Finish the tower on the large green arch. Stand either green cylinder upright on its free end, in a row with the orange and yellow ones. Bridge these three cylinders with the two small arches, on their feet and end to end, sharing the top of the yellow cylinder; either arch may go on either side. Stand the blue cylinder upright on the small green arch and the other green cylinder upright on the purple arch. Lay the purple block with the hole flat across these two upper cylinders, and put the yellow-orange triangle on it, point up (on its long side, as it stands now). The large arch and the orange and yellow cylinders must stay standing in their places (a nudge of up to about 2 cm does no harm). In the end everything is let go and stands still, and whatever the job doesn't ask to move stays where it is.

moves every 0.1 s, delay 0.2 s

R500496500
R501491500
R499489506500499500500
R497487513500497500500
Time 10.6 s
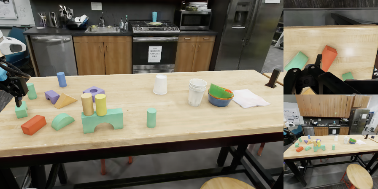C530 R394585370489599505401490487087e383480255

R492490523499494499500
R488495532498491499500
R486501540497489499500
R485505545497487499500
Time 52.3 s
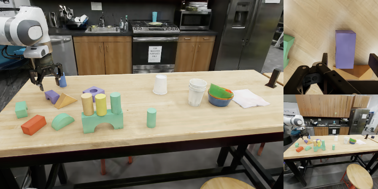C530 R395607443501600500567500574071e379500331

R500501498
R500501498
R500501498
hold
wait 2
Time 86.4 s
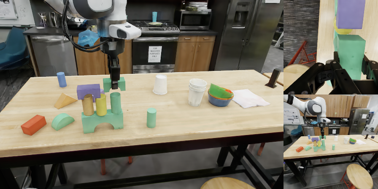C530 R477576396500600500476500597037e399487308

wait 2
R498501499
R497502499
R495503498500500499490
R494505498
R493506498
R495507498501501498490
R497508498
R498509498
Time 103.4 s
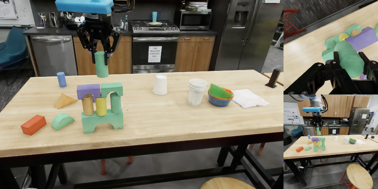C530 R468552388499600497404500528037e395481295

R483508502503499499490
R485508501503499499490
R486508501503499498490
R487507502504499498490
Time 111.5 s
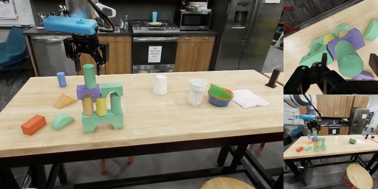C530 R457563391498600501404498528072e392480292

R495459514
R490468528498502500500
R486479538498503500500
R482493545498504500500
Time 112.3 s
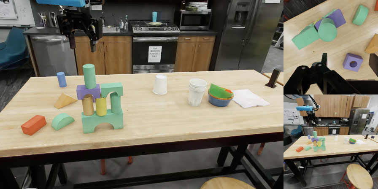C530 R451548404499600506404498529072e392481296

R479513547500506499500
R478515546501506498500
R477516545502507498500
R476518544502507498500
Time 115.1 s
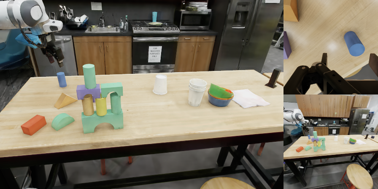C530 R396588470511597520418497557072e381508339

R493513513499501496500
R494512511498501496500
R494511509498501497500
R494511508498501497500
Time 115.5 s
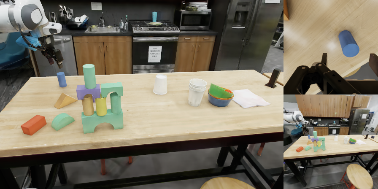C530 R393591474511597521418497557072e380512342

R493512507498501497500
R493511505498501497500
R493512505497501497500
R494513505497501497500
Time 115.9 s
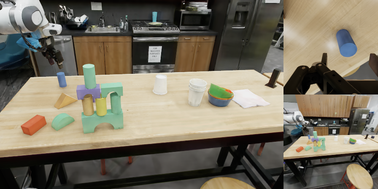C530 R392593476511597521418497557072e380515343

R495511504497501497500
R496510502497501497500
R496507500497501497500
R497506500497501497500
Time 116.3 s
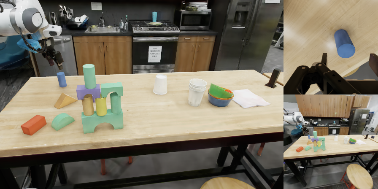C530 R392595477511597522418497557072e380517345

R497505499497501497500
R497506499497501497500
R497506499498501497500
R498504500
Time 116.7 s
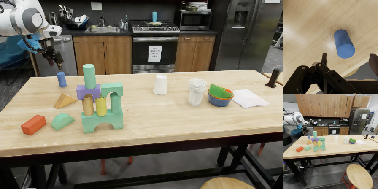C530 R391595478512597521418497558072e380517345

R500502500
hold
R503499500
R503499499
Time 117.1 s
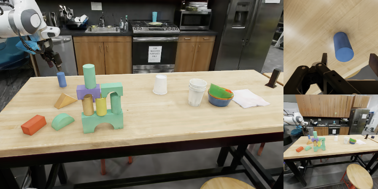C530 R390597478514597519419500558072e379519346

R502499499
hold
hold
hold
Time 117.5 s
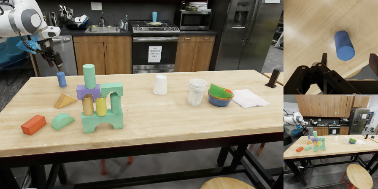C530 R391596478514597519419500558072e379519346

hold
R500503500
R500505501
R501510503
R502515504
R503519506
R503521508
R503521510
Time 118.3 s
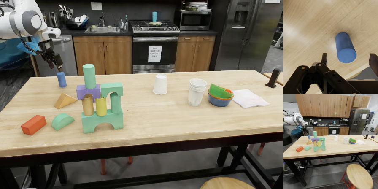C530 R391599477515597518419501558072e379520346

R503520512
R502514512503500502500
R502512512503500502500
R502510511503500502500
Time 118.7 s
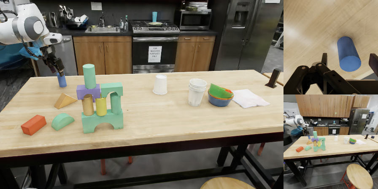C530 R392605477515597517419503558072e379523348

R502509511503500502500
R503509511503500502500
R503510511504500502500
R503508511504500502500
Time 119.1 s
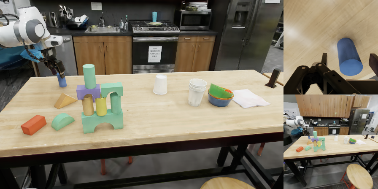C530 R392608478516597517419503558072e379525349

R502508510503500502500
R502508509503500502500
R502506509503500503500
R502505509503500503500
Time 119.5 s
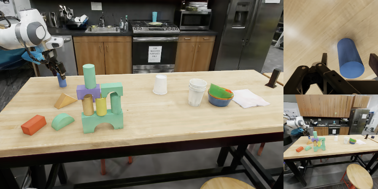C530 R392610479516597517419503558072e379526350

R502503509503500503500
R501502509503500503500
R500502508503500503500
R500502508503500503500
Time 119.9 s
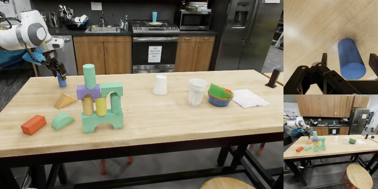C530 R393611479516597517419503558072e379527350

R500502507502500502500
R499502505
R498501503
R497500501
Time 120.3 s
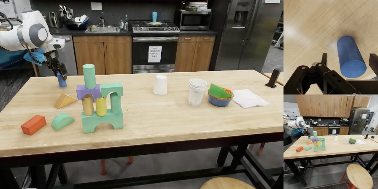C530 R394611480515597519419501559072e379528350

R498500500
hold
hold
hold
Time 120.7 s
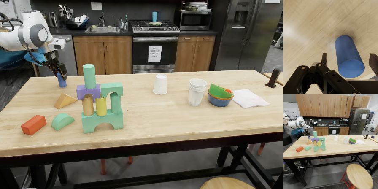C530 R393611481514597519419500559072e380528351

hold
R500500499500500500460
R500500499500500500460
R500500499500500500460
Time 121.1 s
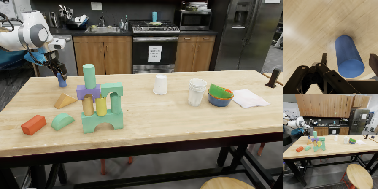C530 R393611481514597519419500558071e380528351

R500500499500500500460
R500500499500500500460
R500500499500500500460
R500500499500500500461
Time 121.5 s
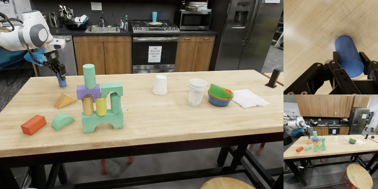C530 R393611481514597519419500558039e380528351

R500500499500500500461
R500500499500500500461
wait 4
R499495498
R499489497
R504482494
R509475490
R519471484
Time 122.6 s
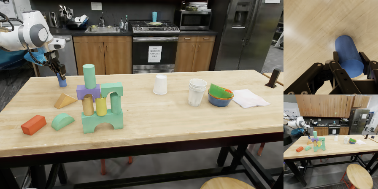C530 R393610481514597520419500558039e380528350

R526470479
R532471474
R534473472
R534474470
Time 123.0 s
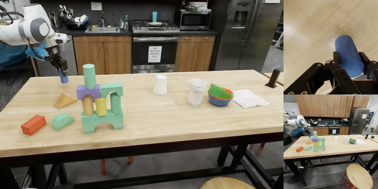C530 R398603479514597521419499558039e382522348

R534475470
R533476469
R534476468
R534476468
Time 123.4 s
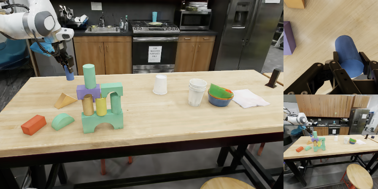C530 R409596473514597520419500558039e385514343

R534476468
R534477468
R534477467500503500490
R534477467500505500490
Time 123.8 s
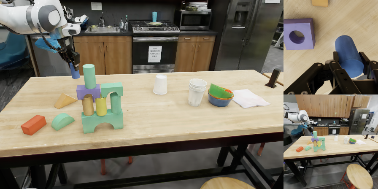C530 R419590466514597520419500558038e388507337

R533477467500506500490
R533477467500507500490
R532477467500507500490
R532477466500508500490
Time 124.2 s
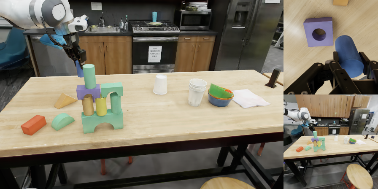C530 R430584457515597519421500562038e390501331

R531477466500509501490
R531476465499510501490
R530476464499511501490
R529477462499512501490
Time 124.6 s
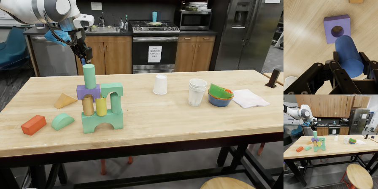C530 R440578449516597519426500567038e392496325

R528477461498513501490
R527477460498513501490
R527476459498513501490
R526476458498513500490
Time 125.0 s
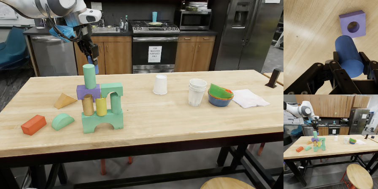C530 R450572441518597518432499573038e393492319

R526477457498513500490
R526477456497513500490
R526477455497513500490
R525477454497512499490
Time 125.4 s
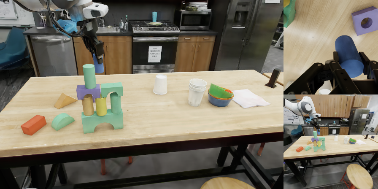C530 R458566431518597516440498580038e394488313

R525478454497512499490
R522479453498512499490
R521479452498512499490
R518482453498511499490
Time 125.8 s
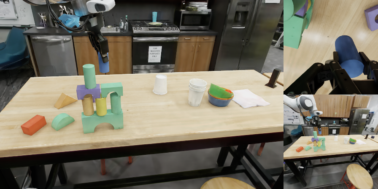C530 R465561420519597514447498585038e394485307

R515484454497510499490
R512487458497508500490
R510490461498507500490
R508494466498506499490
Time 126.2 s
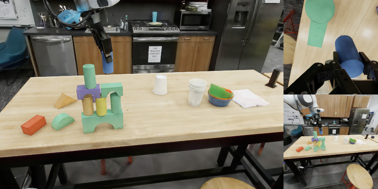C530 R470557409520597513454498589038e394483300

R507496469498506499490
R505497477498505499490
R505499481498504499490
R505500483499504498490
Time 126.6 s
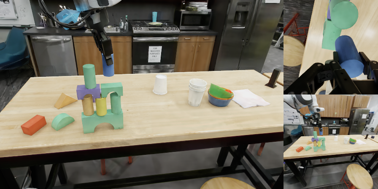C530 R472556401520597511457498590038e393481294

R506500486499504498490
R507500488499504498490
R508501490500503498490
R508500492500503497490
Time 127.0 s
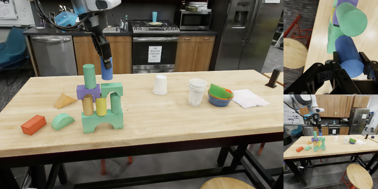C530 R471558397519598510457499590038e393480292

R509501493500503497490
R508501494500503497490
R508498495500503497490
R509496495500503497490
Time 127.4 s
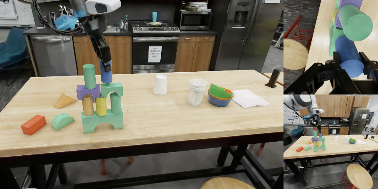C530 R471560396519598510457499590038e393480291

R509494496500504497490
R509493496500504498490
R509493496500504498490
R509493496500503498490
R507494497500503498490
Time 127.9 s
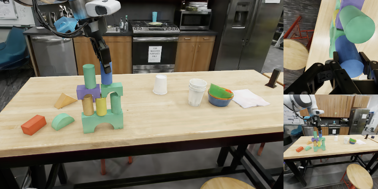C530 R471561396519598510457500590038e393480291

R505495499
R502497501
R501499502
hold
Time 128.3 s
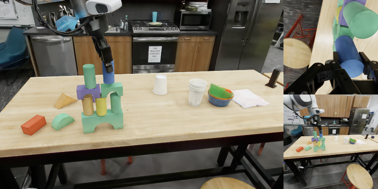C530 R473560395521597509460500592038e393480290

hold
hold
hold
hold
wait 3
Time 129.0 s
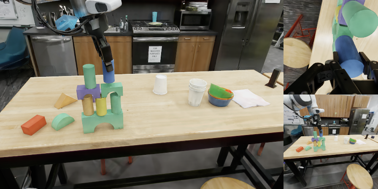C530 R473559395521597510460500592038e393480290

hold
hold
hold
hold
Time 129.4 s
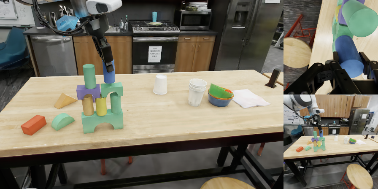C530 R473560395522597509460500592038e393480291

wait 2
R499501498501500500490
R498502498
R498504498502499500490
R497506499
R497508499
R497510499503499500490
R498510500503499500490
R498511500503499500490
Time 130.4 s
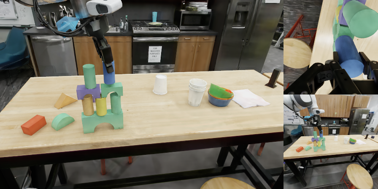C530 R473561395521597509460500592038e393480291

R498508501503499500490
R498506501503499500490
R499504502503499500490
R499504502503499500490
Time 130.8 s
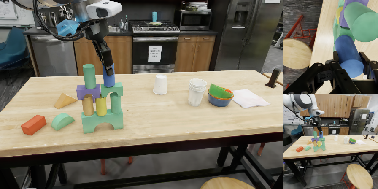C530 R473563394521597509460500592038e393480291

R499503502503499500490
R499503502503499500490
R498503501
R498502500
R497500499
